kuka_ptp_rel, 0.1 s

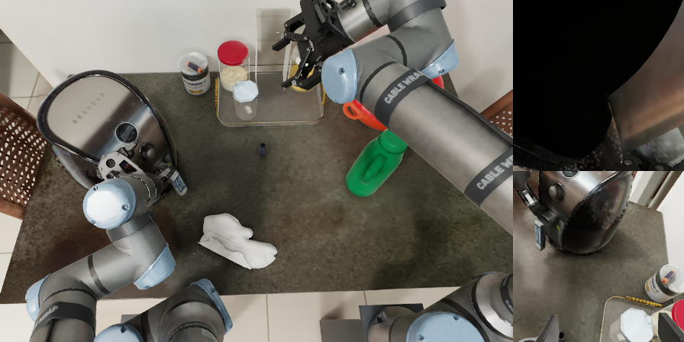R joints -66 -98 -96 -50 127 -73, 556 -18 348, 7 69 -72, 95 17 26, 87. L joints -62 -65 -154 -23 78 -16, 386 288 124, 50 3 -87, 57 -77 30, 0. Camera 59 54 858, 43 -2 -90, -4 -100 1

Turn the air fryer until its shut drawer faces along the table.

R: GRIP(87.2)
L: PTP_REL {A1 -2.08, A2 -1.74, A3 0.69, A4 1.46, A5 1.94, A6 -2.96}
L: GRIP(0.0)
